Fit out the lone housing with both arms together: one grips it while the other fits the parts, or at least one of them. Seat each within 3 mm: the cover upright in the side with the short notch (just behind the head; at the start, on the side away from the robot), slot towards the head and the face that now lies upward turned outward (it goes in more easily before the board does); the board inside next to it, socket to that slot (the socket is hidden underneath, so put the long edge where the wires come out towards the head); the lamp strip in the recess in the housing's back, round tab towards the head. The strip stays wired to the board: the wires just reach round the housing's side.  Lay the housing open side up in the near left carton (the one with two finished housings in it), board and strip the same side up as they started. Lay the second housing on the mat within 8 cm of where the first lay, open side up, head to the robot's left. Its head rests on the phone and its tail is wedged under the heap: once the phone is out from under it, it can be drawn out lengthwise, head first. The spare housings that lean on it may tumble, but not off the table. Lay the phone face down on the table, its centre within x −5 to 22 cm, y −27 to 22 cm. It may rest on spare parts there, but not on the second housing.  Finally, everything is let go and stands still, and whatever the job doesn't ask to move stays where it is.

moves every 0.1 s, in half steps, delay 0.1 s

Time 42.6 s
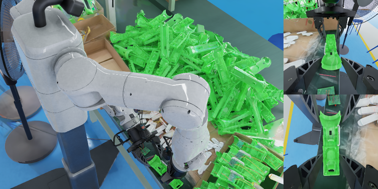C545 R530779408483597520576500565041e528639381 L516776425553558438424500435061e424713517

L500500500500500500460
L500500500500500500460
L500500500500500500460
L500500500500500500460
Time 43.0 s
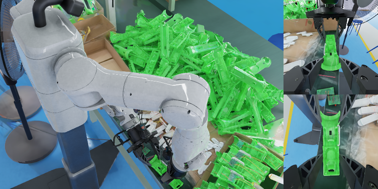C545 R530779408483597520576500565041e528639381 L516776425553558438424500435053e424713517

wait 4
R500500500500500500520
R500500500500500500520
R500500500500500500518
hold
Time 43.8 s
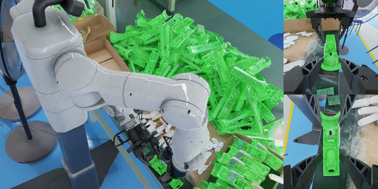C545 R530779408483597520576500565058e528639381 L516776425553558438424500435053e424713517

hold
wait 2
R505452496
R508406491
R513382494
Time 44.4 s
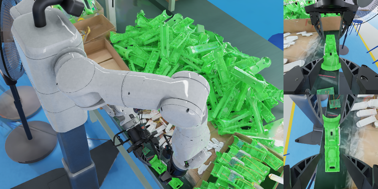C545 R530773407482597519576501565059e527634380 L516776425553558438424500435053e424713517

R510382492
R509430494
R505478496
R498498496
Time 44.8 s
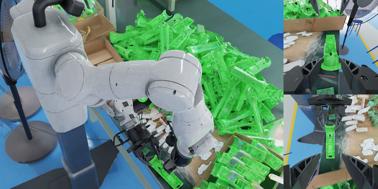C545 R532756406483597520576500565059e520618377 L516776425553558438424500435053e424713517

hold
hold
L497482505
L494466510
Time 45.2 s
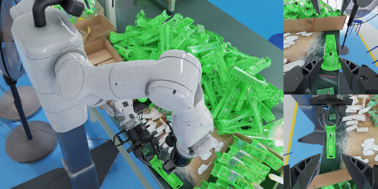C545 R532756406483597520576500565059e520618377 L515776425553558438424500435053e424713518

L495454516
L496452518
L500470512
L503488507
